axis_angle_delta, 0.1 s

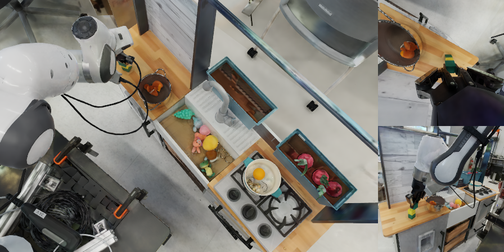R 675 282 88, 25 10 -96, -33 94 1, 29. Camera 422 -280 1064, 22 19 -96, 66 -75 0

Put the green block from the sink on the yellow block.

position: 0.9 1.1 -0.7; rotation: -0.09 -0.95 0.31 1.5; gripper: 0.0
